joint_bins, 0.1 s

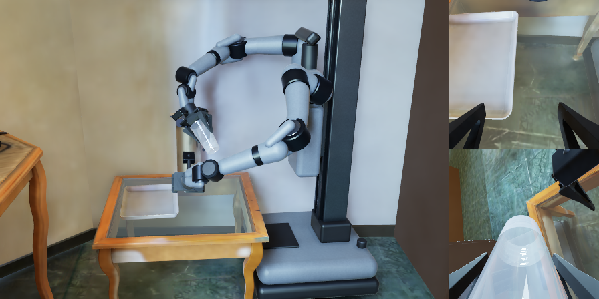R joints -87 19 -82 -73 84 53 -57, 384 76 305, -42 64 -64, 68 -25 -69, 61. L joints -28 57 -42 -91 22 -10 -57, 458 149 134, 9 -79 -60, -100 -5 -8, 67. Camera 493 1797 880, -10 -93 -34, -99 11 0

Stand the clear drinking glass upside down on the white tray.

132 125 131 134 131 129 125 56 132 138 130 124 139 116 129 225
